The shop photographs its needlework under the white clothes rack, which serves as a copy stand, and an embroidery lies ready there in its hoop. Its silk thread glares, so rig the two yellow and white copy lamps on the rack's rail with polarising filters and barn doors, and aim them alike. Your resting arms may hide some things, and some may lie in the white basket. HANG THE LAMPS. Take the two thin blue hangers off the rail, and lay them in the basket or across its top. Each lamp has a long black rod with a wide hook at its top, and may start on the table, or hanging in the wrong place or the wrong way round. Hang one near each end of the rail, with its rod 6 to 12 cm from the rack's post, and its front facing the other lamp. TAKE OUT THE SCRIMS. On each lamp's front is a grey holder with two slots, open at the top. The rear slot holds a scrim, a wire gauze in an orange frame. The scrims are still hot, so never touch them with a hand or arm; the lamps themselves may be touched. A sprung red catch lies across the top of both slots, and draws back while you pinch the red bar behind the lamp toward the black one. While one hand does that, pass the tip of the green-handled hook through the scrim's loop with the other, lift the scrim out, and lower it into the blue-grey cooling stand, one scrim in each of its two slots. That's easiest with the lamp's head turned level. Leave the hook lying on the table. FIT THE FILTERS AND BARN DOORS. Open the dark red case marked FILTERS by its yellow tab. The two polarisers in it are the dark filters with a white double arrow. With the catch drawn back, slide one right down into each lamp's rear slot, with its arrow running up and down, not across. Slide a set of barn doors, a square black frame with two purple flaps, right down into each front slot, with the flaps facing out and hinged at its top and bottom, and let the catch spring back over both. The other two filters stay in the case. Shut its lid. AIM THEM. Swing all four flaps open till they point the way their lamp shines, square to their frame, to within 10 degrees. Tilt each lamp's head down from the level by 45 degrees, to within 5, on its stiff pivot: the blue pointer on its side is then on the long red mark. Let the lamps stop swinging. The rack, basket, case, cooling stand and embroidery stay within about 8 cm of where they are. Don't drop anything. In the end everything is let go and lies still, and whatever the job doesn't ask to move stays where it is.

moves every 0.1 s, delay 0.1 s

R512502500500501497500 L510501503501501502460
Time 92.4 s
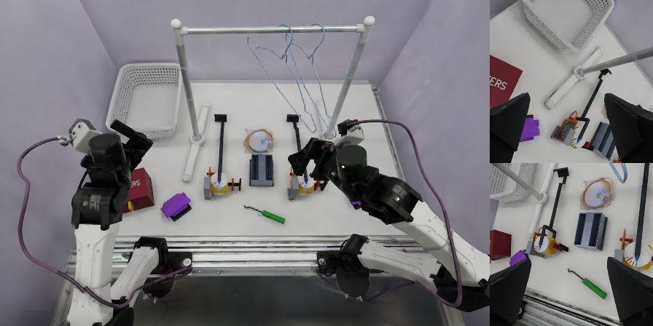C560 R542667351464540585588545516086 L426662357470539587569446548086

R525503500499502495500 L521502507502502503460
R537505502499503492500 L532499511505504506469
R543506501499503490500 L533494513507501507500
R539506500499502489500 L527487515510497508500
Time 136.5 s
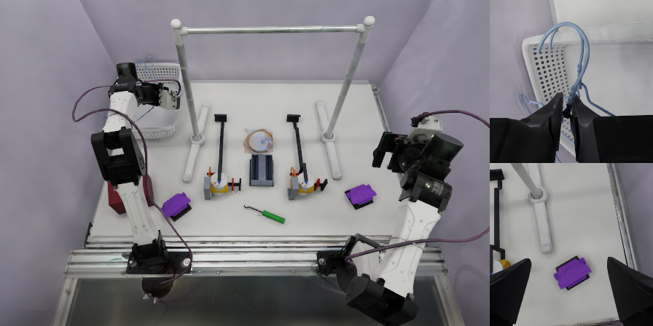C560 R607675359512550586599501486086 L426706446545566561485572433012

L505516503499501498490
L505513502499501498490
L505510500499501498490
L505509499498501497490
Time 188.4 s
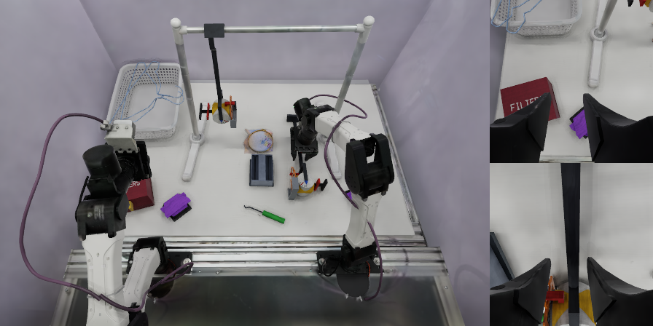C560 R555734390496598517600505497042 L431670354502542591600500498039

R502514501497499500500
R502514501497499500500
R502512500497499500500
R501507500
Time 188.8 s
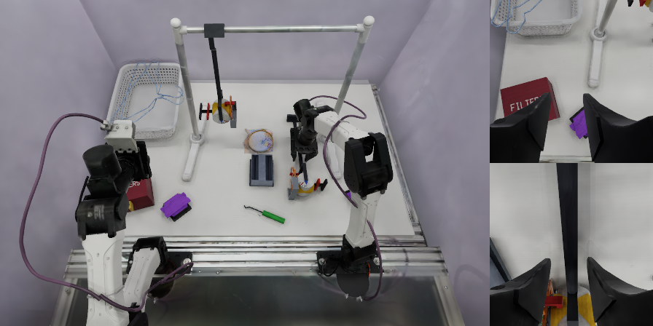C560 R556737390497599515600504497042 L431670354502542591600500498039

hold
hold
hold
hold
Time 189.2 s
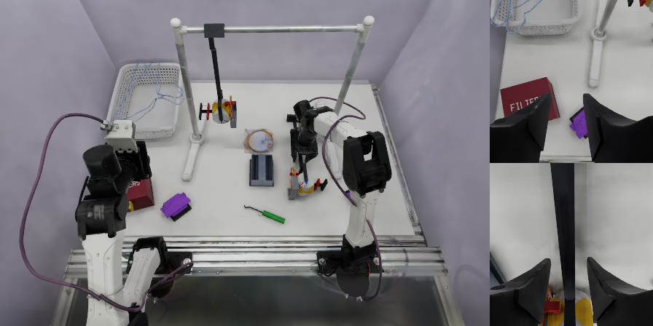C560 R556738390496599515600504498042 L431670354502542591600500498039

R499499500500500500460
R500499500500500500460
R500499500500500500471
R500499500500501500489
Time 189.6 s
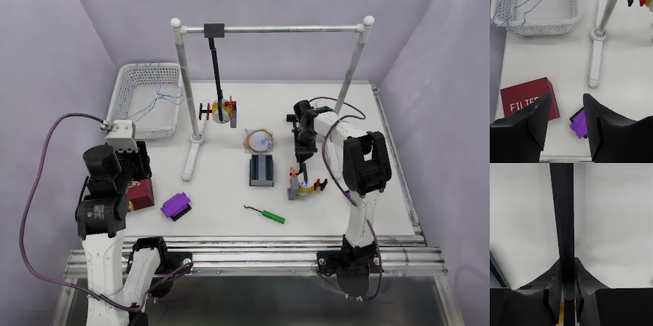C560 R556737390496599515600504498013 L431670354502542591600500498039

R500499500500500500489
R500499500500500500489
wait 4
R500483501501500500490
R500467502502500501490
R500449501
R500433501503500501490
R501425499507500501490
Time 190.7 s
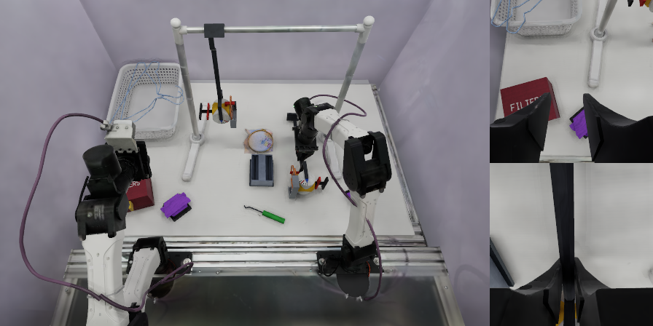C560 R555731391496599514600504498013 L431670354502542591600500498039

R502422495510500501490
R505435495516501500490
R506448498522501499490
R507460503526501498490
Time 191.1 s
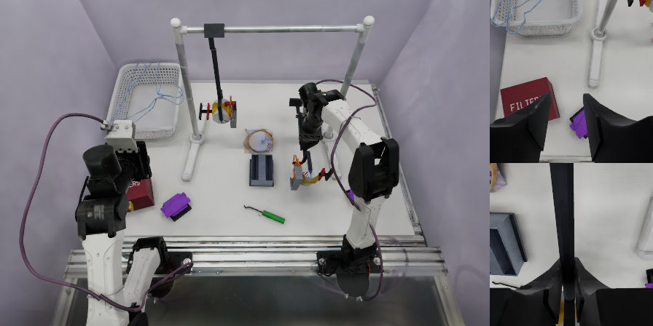C560 R556713391494597525600506498013 L431670354502542591600500498039

R506469506529500497490
R503470513532500498490
R501468518534500498490
R501464521536500499490
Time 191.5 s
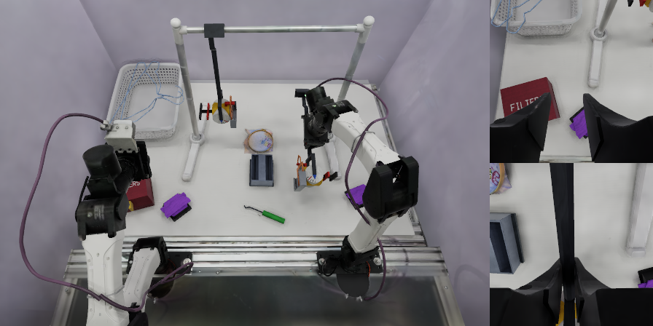C560 R558709388497590544600504499013 L431670354502542591600500498039

R501461524538501499490
R501460524538501499490
R501458524539502500490
R501456524539502500490
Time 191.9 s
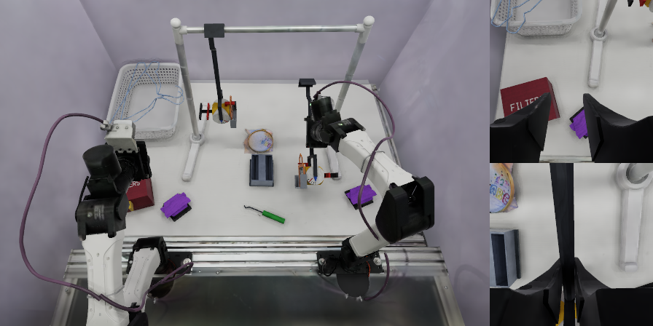C560 R559704389498576565600502501013 L431670354502542591600500498039

R501454524540503500490
R501451524540503501490
R501449523541503501490
R501446522541503502490
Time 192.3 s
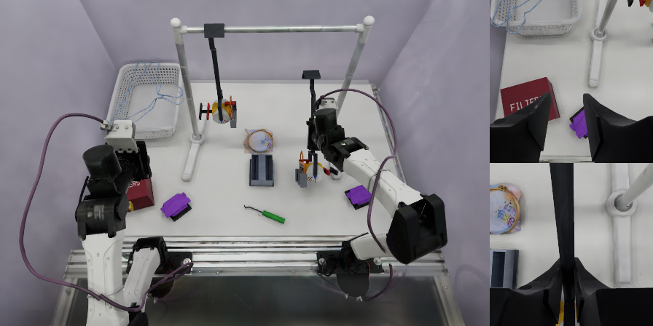C560 R560701391498556583600500502013 L431670354502542591600500498039

R502444521542503502490
R501441519542503503490
R502439518543503503490
R505441518542504503490
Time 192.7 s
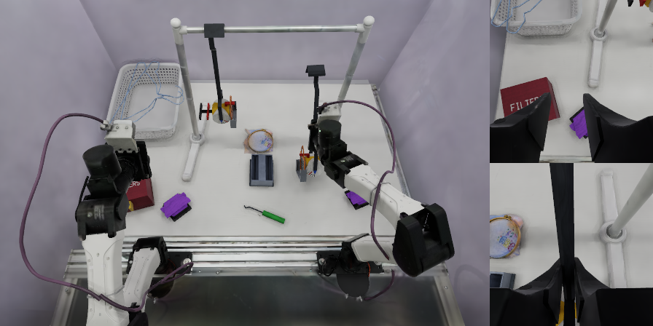C560 R561697394499533594600496502013 L431670354502542591600500498039

R509442518542505503490
R508440520542503503490
R505440522542502504490
R503443532536501505490
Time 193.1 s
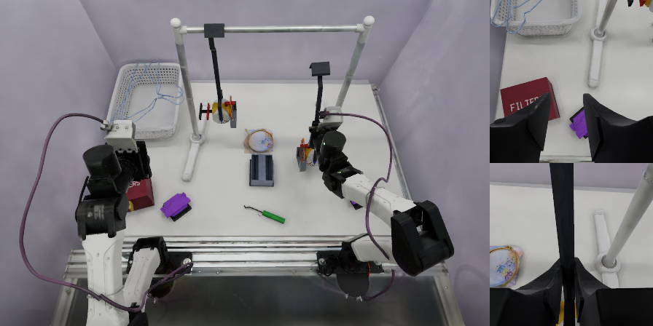C560 R562691399499507600600494501013 L431670354502542591600500498039

R501443538530501506490
R500444537525500507490
R497443542521499507490
R496446544519498506490
